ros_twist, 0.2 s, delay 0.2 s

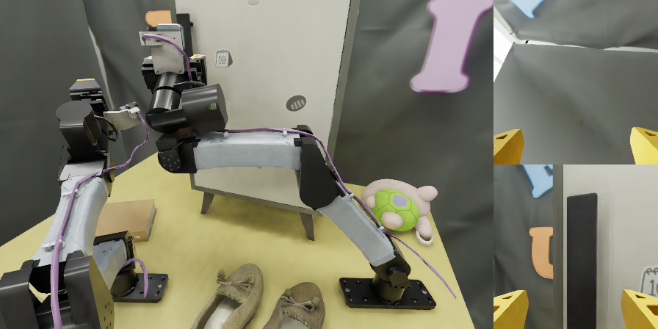R 170 159 504, 91 5 41, 5 -100 1, 60. L 215 387 412, 86 31 41, 39 13 -91, 70. Camera -407 3 561, 89 2 -46, 3 -100 0

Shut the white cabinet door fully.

right_twist: {linear: {x: 0.000, y: 0.001, z: -0.003}, angular: {x: 0.00, y: 0.00, z: 0.00}}
right_gripper: {position: 0.060}
left_twist: {linear: {x: 0.000, y: 0.000, z: 0.000}, angular: {x: 0.00, y: 0.00, z: 0.00}}
left_gripper: {position: 0.070}
